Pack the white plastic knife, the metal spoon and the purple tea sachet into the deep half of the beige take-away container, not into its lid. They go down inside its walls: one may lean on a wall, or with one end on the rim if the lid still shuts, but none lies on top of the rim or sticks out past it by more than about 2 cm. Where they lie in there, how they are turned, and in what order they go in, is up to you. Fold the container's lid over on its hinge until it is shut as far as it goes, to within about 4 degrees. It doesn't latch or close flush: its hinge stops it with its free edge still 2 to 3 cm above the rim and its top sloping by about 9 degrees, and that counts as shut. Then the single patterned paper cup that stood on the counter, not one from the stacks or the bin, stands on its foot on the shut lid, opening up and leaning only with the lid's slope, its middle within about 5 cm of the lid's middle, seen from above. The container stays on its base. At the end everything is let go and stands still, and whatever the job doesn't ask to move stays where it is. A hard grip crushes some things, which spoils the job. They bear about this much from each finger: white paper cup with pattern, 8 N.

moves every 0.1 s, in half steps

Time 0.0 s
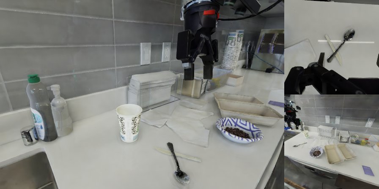C522 R538530338505596474424486436089e627437283

R493528497506516498460
R489556495513530498460
R484580491518544498460
R485592488521550495460
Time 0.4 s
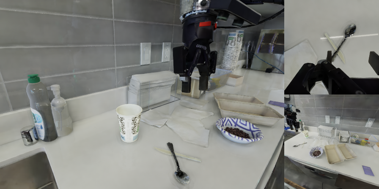C522 R536537337502598478416490447062e627437283

R487594487521552495467
R489592491524552496477
R489586495524550496486
R491576497521544495495
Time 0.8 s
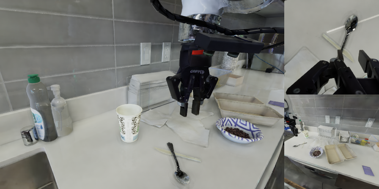C522 R533551335500599488405496469034e626437282

R492564498517538496500
R493542504513526498500
R495534506512522499500
R494528509509520499500
